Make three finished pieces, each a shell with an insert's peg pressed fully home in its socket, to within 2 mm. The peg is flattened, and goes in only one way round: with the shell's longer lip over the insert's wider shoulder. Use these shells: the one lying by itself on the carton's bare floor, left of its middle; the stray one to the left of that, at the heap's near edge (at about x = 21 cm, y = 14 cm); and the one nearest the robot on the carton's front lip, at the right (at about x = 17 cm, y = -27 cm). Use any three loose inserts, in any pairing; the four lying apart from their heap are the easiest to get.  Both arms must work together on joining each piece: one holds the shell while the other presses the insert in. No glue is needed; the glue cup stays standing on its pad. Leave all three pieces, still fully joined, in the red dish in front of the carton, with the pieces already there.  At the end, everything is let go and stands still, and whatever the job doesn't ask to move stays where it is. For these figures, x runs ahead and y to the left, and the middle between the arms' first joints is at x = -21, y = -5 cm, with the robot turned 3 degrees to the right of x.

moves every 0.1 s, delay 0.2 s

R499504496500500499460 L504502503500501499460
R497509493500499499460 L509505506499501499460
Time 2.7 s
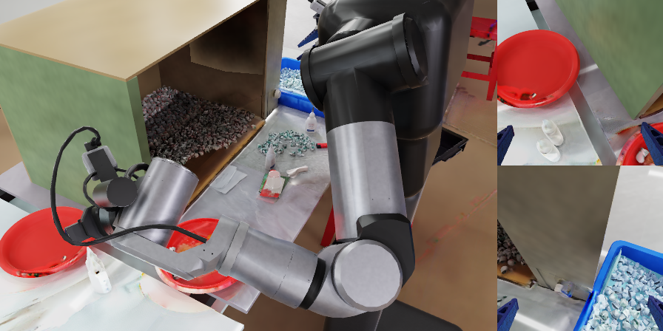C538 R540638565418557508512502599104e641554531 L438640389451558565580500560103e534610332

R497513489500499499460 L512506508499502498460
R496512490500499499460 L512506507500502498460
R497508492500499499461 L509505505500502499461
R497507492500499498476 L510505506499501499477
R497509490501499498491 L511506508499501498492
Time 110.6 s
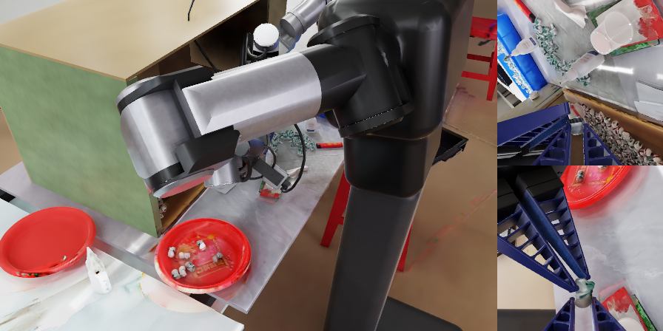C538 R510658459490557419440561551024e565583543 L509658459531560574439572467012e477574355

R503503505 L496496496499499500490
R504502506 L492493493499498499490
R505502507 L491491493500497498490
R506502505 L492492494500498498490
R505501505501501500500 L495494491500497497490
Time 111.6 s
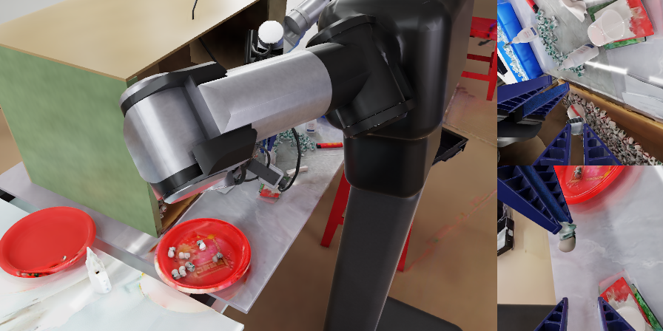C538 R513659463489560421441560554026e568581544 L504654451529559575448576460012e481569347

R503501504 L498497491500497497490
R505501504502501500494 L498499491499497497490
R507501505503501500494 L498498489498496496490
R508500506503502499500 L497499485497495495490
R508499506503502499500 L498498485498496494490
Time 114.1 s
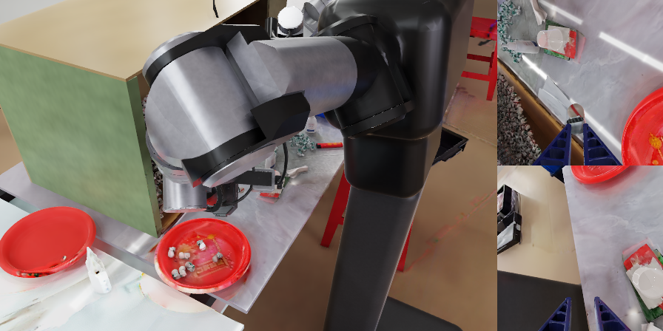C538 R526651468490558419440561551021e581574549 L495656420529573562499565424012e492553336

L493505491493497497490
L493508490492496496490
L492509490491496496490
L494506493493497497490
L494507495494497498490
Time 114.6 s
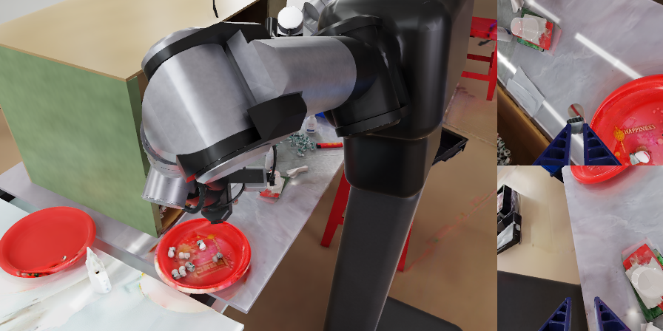C538 R526651468490558419440561551021e581574549 L492660415531579552510552415012e491553337

L493510493492496497490
L492511493490496496490
L494507495493498498490e496508502
L494507497493498498490e496509502
L494511496491496497490
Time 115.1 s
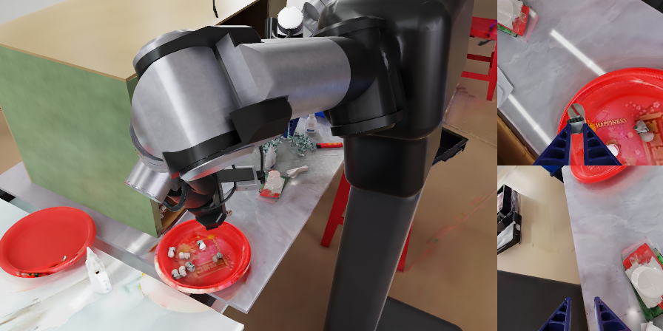C538 R526651468491558419440561551021e581574549 L489664412532584543517540410011e488555340

L492512497491496498490
L494509497493497498490
L494509498493497498490
L494512498492496498490
L494513499491497498490
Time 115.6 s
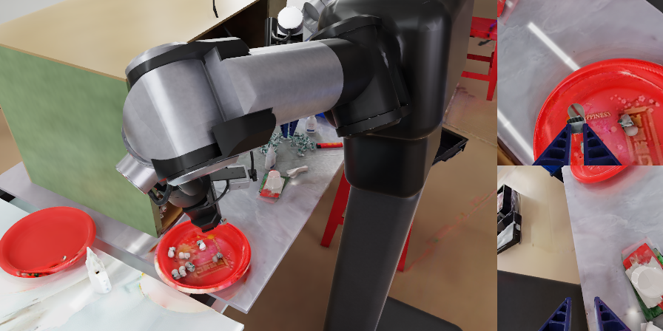C538 R526652468491558419440561551021e581574549 L486669410534588533525525407011e484560344

L495511498492497498490
L495509500494497499490
L496510499494498499490
L497509500494498499490
L497508499495498500490
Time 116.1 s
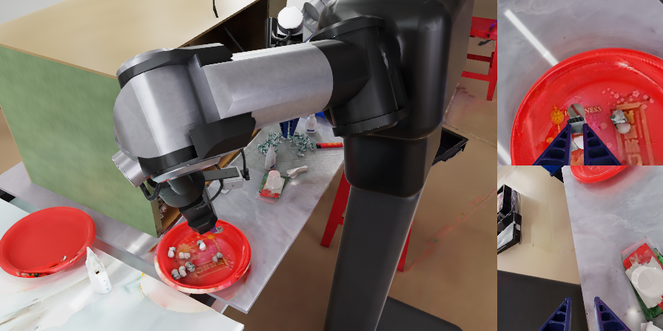C538 R526652468491558419440561551021e581574549 L484675410535591523531512406011e480564350

L498508499496498500490
L498507499496498499490
L498506500496499499490
L498504500497499500490
L499504499
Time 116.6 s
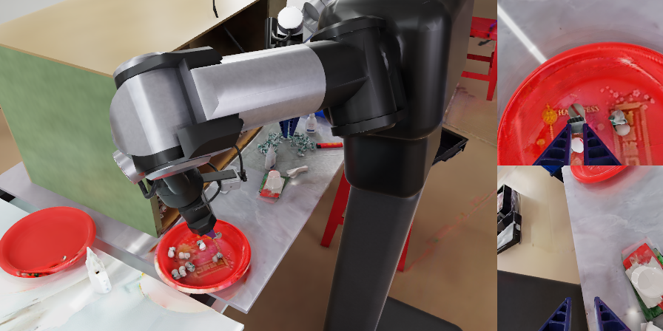C538 R526652468491558419440561551021e581574549 L483679410535592517535504406011e477566354

L499505499
L499505500499500500490
L500505499
L500504499
L500504499499499500490
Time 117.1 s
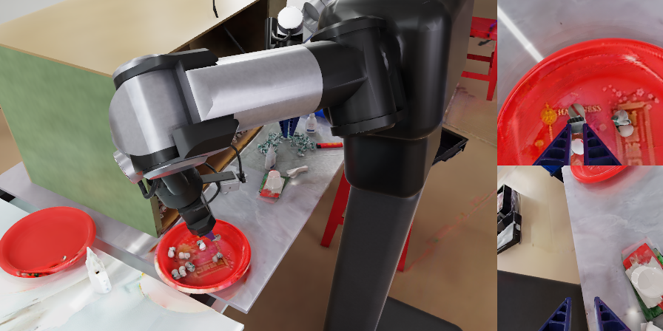C538 R526652468491558419440561551021e581574549 L483681410535592515535502406011e476568356

L500504499
L500504499499500499490
L500504498
L500504499
L500504499499499500490
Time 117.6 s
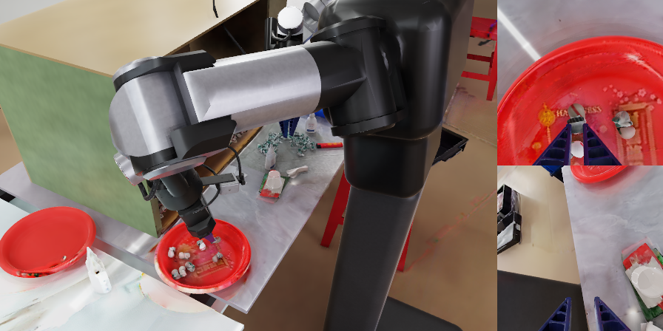C538 R526652468491558419440561551021e581574549 L483682410535592514536501407011e476569357

L500504500
L500504499
L500503499
L500502499
hold
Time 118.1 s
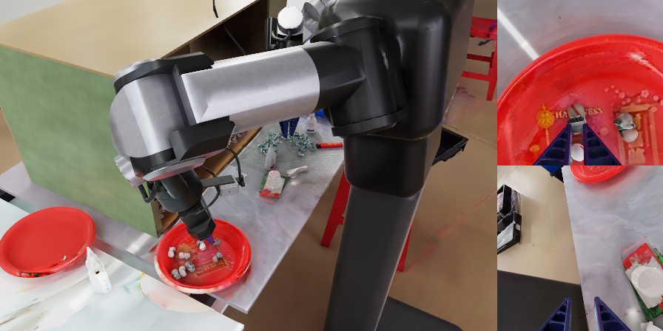C538 R526652468491558419440561551021e581574549 L483684410535593514536500407011e475570358

hold
hold
L500501499499500500514
L500501499499500500510
L500500499499500500507
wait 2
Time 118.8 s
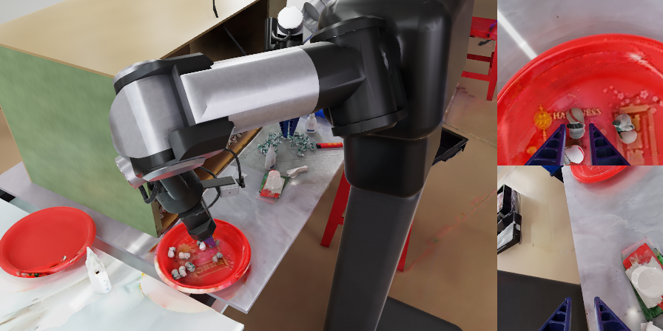C538 R526652468491558419440561551021e581574549 L483684410535593513536499407021e475570358

hold
L500487500
L500474500
L499460502
L500453502
L500458502
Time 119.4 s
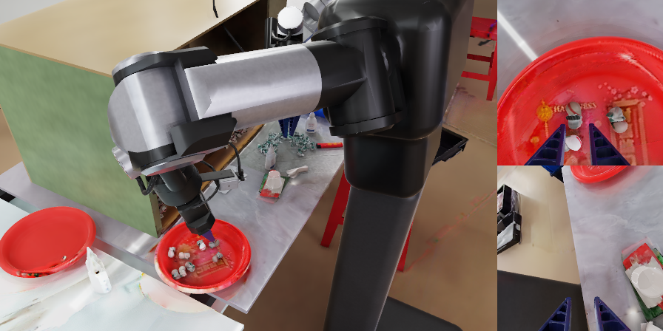C538 R526652468491558419440561551021e581574549 L483675409535593512537498407021e476565355

L501466502
L501482502
L499494502
hold
hold
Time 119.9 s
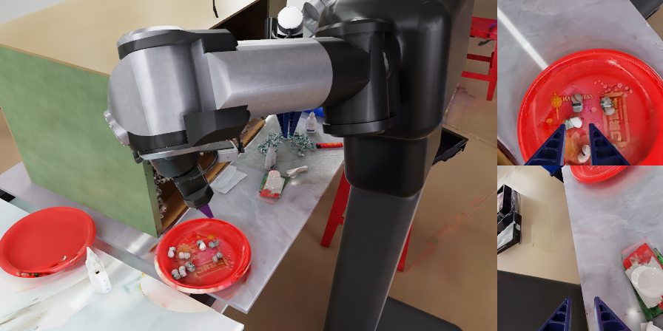C538 R526652468491558419440561551021e581574549 L483662410535593513536499407021e479558351

hold
hold
hold
hold
hold
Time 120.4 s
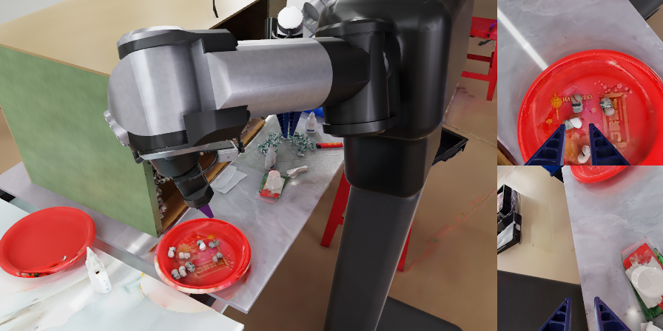C538 R526652468491558419440561551021e581574549 L483662410535593513536499407021e479558351

hold
hold
hold
hold
hold
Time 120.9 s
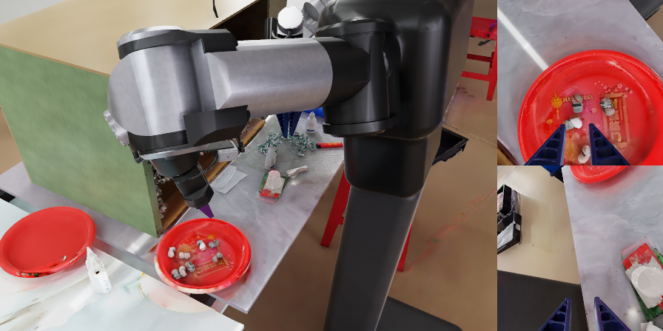C538 R526652468491558419440561551021e581574549 L483662410535593513536499407021e479558351

done
